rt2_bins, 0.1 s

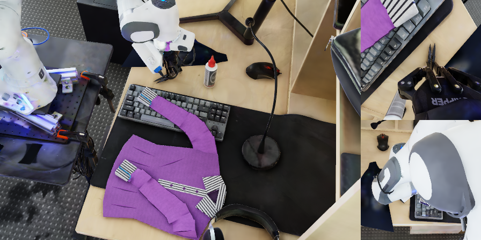R 438 169 19, 4 3 -100, -65 76 0, 20. Camera 608 -701 1120, -8 52 -85, 99 16 1

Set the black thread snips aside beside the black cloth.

0 128 127 126 128 128 130 164
